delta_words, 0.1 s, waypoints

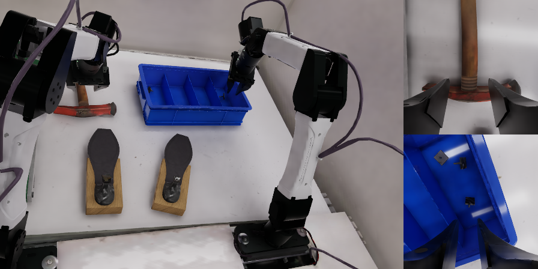R 303 611 843, 8 90 43, 99 -5 -9, 25. L -140 636 721, -22 80 56, 94 1 35, 51. Camera 715, 22 69 69, 95 -30 0

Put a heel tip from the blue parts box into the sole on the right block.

R right 2 down 26 away 6 tipnear 4 ccw 2 close 1 L up 1 away 1 tipaway 0 open 1
